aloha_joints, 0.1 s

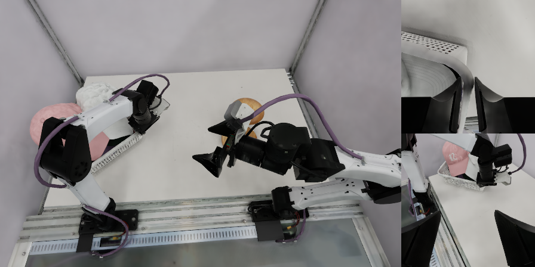R joints 84 43 57 -20 24 2, 94 -38 367, 49 87 -9, 87 -49 0, 87. L joints -27 98 74 -50 -13 20, 325 202 103, 34 7 -94, -64 -71 -29, 18. Camera -190 -9 841, 55 -3 -84, -7 -100 0
[-0.466, 1.719, 1.288, -0.875, -0.227, 0.343, 0.21, 1.470, 0.746, 1.003, -0.358, 0.418, 0.040, 1.00]

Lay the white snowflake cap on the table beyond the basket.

[-0.484, 1.574, 1.113, -0.862, -0.134, 0.537, 0.00, 1.470, 0.746, 1.003, -0.358, 0.418, 0.040, 1.00]
